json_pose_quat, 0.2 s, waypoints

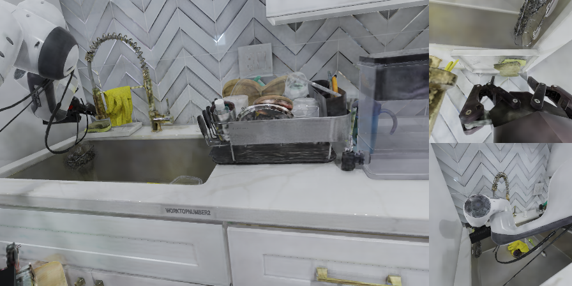R 763 -387 88, 52 -55 -66, 72 69 0, 87. Camera -470 -184 298, 78 -53 -32, -59 -80 -11
{"arm": {"position": [0.763, -0.387, 0.088], "rotation": [0.381, 0.358, 0.836, -0.164], "gripper": 0.087}}

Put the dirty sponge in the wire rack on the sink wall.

{"arm": {"position": [0.761, -0.386, 0.087], "rotation": [0.381, 0.357, 0.837, -0.163]}}
